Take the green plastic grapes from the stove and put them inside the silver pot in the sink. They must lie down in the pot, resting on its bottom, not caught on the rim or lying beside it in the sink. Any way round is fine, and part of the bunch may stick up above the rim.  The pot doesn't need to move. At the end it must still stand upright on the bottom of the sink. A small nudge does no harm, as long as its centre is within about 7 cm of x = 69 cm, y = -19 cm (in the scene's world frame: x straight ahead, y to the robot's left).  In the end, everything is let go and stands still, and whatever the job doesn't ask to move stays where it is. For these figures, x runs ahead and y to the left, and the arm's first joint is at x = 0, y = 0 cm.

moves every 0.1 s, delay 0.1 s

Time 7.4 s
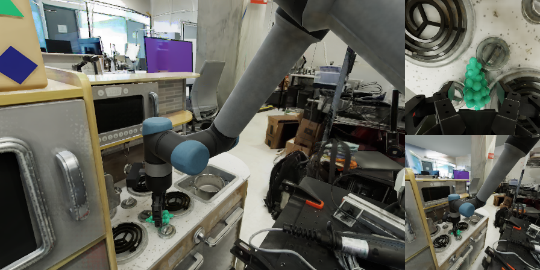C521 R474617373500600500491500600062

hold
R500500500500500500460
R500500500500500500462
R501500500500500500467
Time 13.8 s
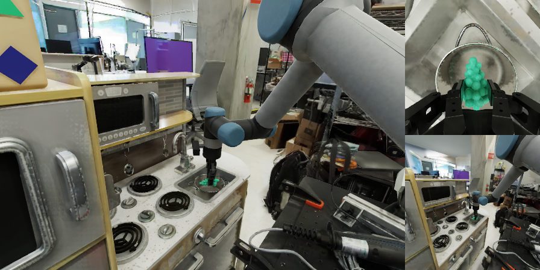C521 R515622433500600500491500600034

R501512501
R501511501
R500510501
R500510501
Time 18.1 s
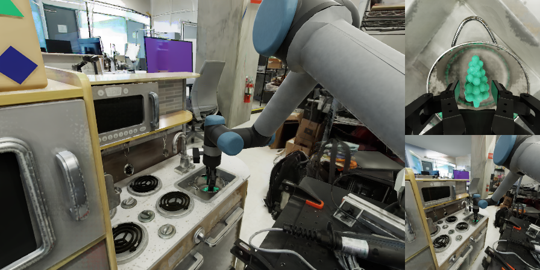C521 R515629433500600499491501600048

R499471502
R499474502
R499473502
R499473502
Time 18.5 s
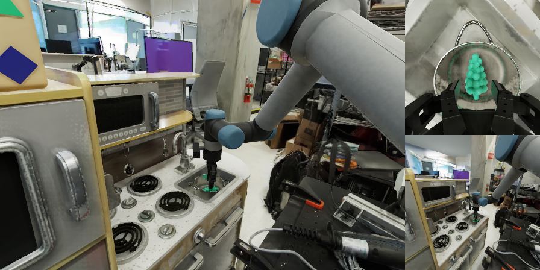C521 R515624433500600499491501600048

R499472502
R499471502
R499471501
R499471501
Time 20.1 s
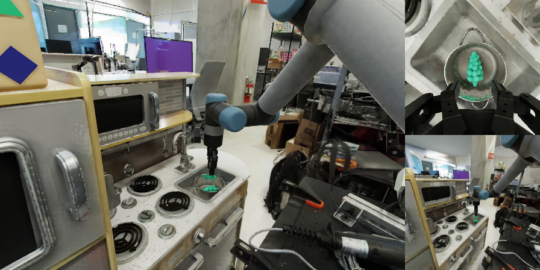C521 R515609433500600500491500600048

hold
hold
hold
hold
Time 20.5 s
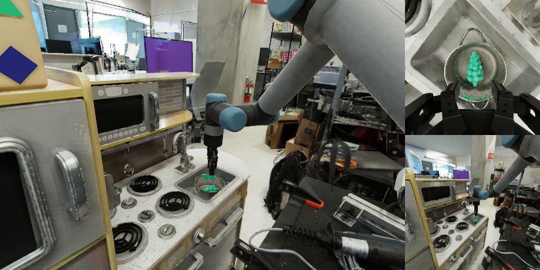C521 R515609433500600500491500600048

hold
hold
hold
hold
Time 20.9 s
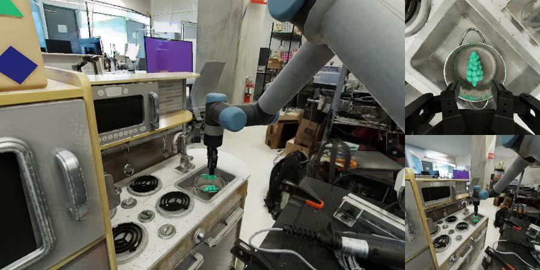C521 R515609433500600500491500600048

hold
hold
hold
hold
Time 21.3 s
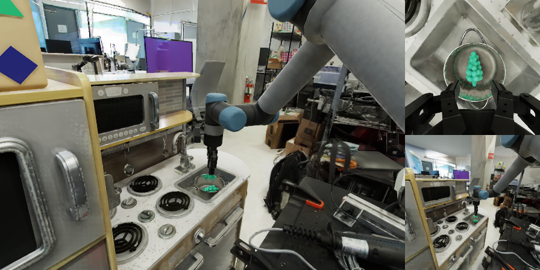C521 R515609433500600500491500600048

done
